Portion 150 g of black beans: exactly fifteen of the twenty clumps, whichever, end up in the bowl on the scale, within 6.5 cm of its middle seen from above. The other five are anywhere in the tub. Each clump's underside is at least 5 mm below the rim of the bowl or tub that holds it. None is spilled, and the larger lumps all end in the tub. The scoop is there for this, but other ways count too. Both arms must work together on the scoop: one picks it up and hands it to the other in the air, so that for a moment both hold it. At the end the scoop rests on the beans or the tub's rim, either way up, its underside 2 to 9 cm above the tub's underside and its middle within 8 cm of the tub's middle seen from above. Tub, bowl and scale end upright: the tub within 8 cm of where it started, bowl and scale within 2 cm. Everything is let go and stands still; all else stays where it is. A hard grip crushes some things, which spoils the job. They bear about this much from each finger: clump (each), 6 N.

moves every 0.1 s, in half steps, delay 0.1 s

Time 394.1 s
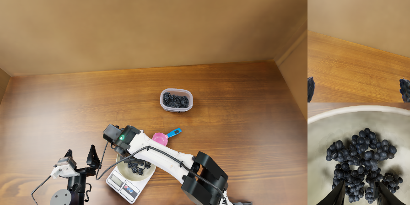C562 R478701290501600499600499499036 L429674294490508599596475512090

R485452515506500506500
R485430517506500506500
R485418519506500508500
R493418520506500506500
R499420522506500506500
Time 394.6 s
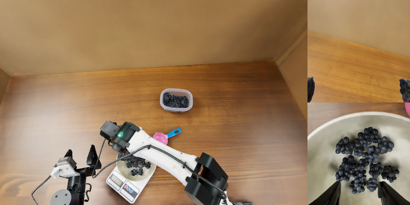C562 R478693290501600500600499499036 L429674294490508599596475512090

R514426533504494504500
R528432540504488500500
R543450554504478498500
R547466561506470498500
R551478565506462498500
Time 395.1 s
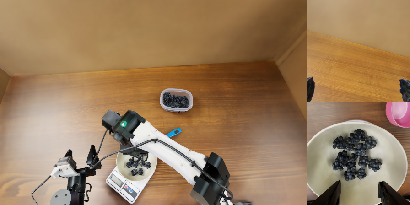C562 R482683294502600498600498503036 L429674294490508599596475512090

R551478567508458498500
R550478569508456498500
R550478569508456498500
R548478569510456499500
R548482569510454499500
